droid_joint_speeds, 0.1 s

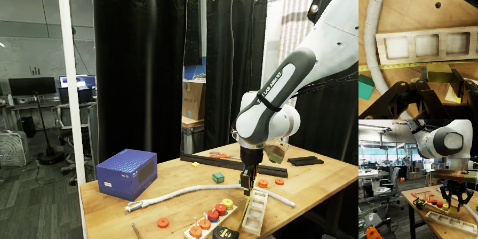R joints -7 0 -10 -148 1 148 -31, 422 -132 67, -1 1 -100, -21 98 1, 32. Camera 134 470 486, 70 -67 -24, -70 -72 -3

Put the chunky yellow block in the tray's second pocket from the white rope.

[-0.01, 0.02, -0.03, -0.04, 0.00, 0.07, -0.11, 1.00]
